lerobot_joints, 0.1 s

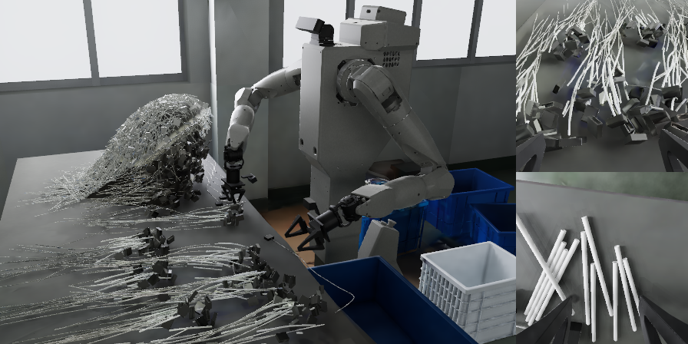R joints -47 -56 86 113 49 32 68, 393 -182 24, 1 -1 -100, -11 99 -1, 54. L joints -38 12 28 -123 19 23 16, 392 450 146, 93 2 -38, 1 -100 -2, 89. Camera 968 1699 872, -32 -88 -34, -94 34 0
{"right_j1.pos": -47.1, "right_j2.pos": -56.1, "right_j3.pos": 85.8, "right_j4.pos": 113.4, "right_j5.pos": 48.8, "right_j6.pos": 32.0, "right_j7.pos": 68.0, "right_grip.pos": 60, "left_j1.pos": -37.7, "left_j2.pos": 12.5, "left_j3.pos": 28.3, "left_j4.pos": -123.3, "left_j5.pos": 18.9, "left_j6.pos": 23.4, "left_j7.pos": 16.4, "left_grip.pos": 99}

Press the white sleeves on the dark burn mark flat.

{"right_j1.pos": -47.2, "right_j2.pos": -56.0, "right_j3.pos": 85.7, "right_j4.pos": 113.3, "right_j5.pos": 48.4, "right_j6.pos": 32.7, "right_j7.pos": 67.7, "right_grip.pos": 61, "left_j1.pos": -37.7, "left_j2.pos": 12.5, "left_j3.pos": 28.3, "left_j4.pos": -123.3, "left_j5.pos": 18.9, "left_j6.pos": 23.4, "left_j7.pos": 16.4, "left_grip.pos": 99}
